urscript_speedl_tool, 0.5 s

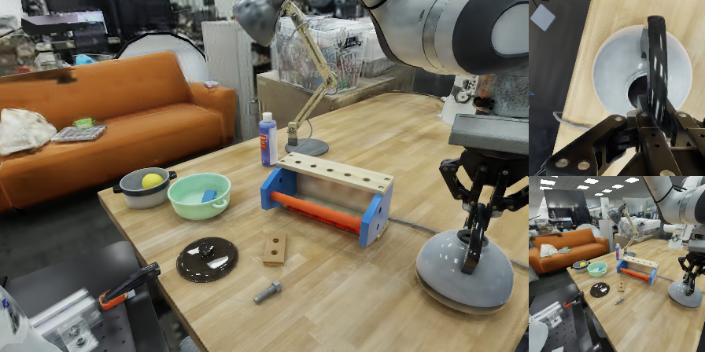R 311 305 393, 1 100 -3, -84 2 55, 15. Camera 446, -2 48 88, 100 5 0

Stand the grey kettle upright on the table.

speedl(in_tool([0.000, 0.000, 0.014, 0.00, 0.01, 0.01]), a=5)
rq_move(255)
